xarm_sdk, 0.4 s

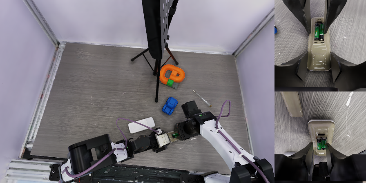R 217 -192 35, 1 1 -100, -94 -34 -1, 30. L 191 -138 18, 35 -89 -28, -93 -36 0, 49. Camera 61 6 892, 40 2 -92, 7 -100 1
right.set_servo_cartesian([217.0, -192.3, 35.0, -179.2, 0.5, -70.2])
right.set_gripper_position(290)
left.set_servo_cartesian([190.7, -137.6, 18.2, -179.9, -73.7, -68.7])
left.set_gripper_position(477)

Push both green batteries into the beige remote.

right.set_servo_cartesian([213.3, -193.9, 35.1, -180.2, 0.4, -70.1])
right.set_gripper_position(281)
left.set_servo_cartesian([190.3, -135.7, 14.3, -179.5, -72.6, -69.2])
left.set_gripper_position(71)
